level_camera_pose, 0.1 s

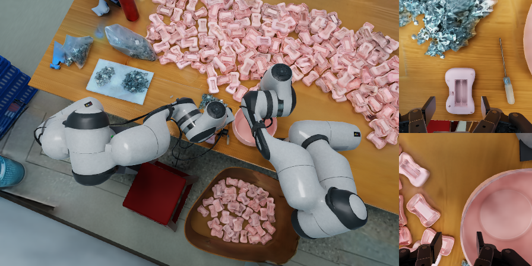R 278 1150 430, 2 100 8, -16 8 -98, 52. L 61 1241 299, 0 100 0, 95 0 -30, 68. Camera 1293, 0 97 24, 100 0 0
R570788358502600508484508402052 L515810325500600500595500470068

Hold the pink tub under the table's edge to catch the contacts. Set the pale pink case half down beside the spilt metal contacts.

R569788358502600507484507401052
